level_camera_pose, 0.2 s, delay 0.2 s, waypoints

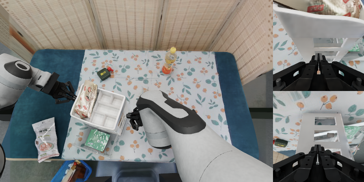R -39 705 176, -67 71 22, -31 1 -95, 1. L -314 706 265, 67 71 -22, -30 0 -95, 2. Camera 869, -1 92 40, 100 1 0
R490676294433571522469501405001 L421676316567571478470500405002

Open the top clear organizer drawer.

R484676295433571521470500405000 L429676313567571479470501405000
